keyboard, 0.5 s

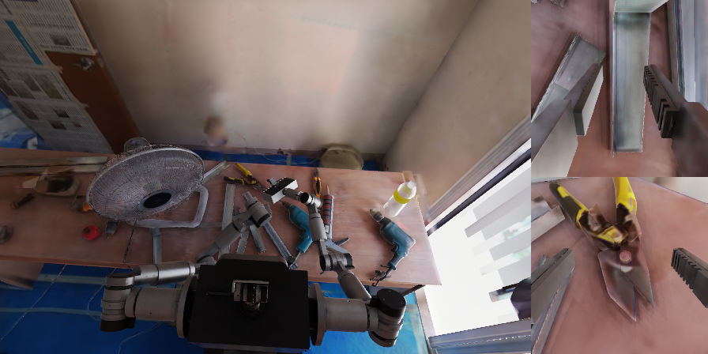R 18 1212 786, -59 56 59, 75 10 65, 68. L -30 1208 549, 0 99 15, 94 -5 34, 29. Camera 1275, 2 82 57, 100 -2 0

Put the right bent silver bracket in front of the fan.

R> a9 r1 w2 i1 q2 j1 L> r1
